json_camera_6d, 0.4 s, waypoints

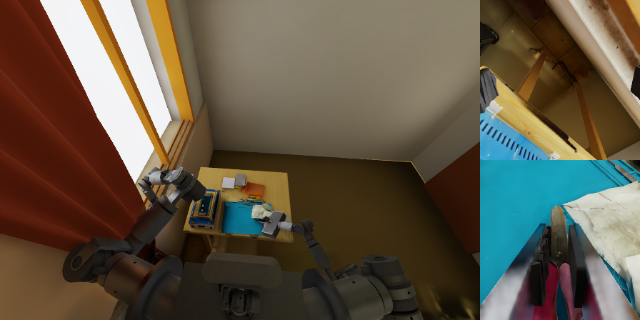R 131 409 1291, -67 8 74, 53 -65 55, 12. L -501 323 1227, 0 65 76, -71 -54 46, 96. Camera 1277, 1 -65 -76
{"right": {"position": [0.131, 0.409, 1.291], "rotation": [-0.522, -0.757, -0.393, 0.529, -0.649, 0.547], "gripper": 0.012}, "left": {"position": [-0.501, 0.323, 1.227], "rotation": [-0.708, 0.540, -0.456, -0.706, -0.540, 0.457], "gripper": 0.096}}

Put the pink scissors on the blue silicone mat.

{"right": {"position": [0.131, 0.418, 1.301], "rotation": [-0.524, -0.756, -0.392, 0.528, -0.649, 0.548], "gripper": 0.000}, "left": {"position": [-0.501, 0.323, 1.227], "rotation": [-0.708, 0.540, -0.456, -0.706, -0.540, 0.457], "gripper": 0.096}}
